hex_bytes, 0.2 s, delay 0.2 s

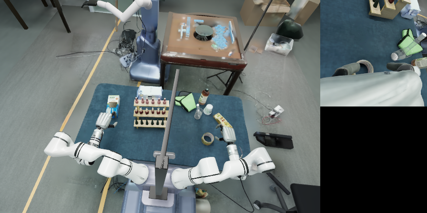R 424 1097 484, -51 75 42, 16 -40 90, 55, tips -5 91 132, -11 138 145, -19 82 91, -37 86 78, -52 84 64. L -282 1024 539, 44 79 42, -14 -40 90, 27, tips -30 93 118, -27 117 153, -7 83 92, 3 93 75, 22 92 73. Camera 1327, 2 84 54, 100 -2 0

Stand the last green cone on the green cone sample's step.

done
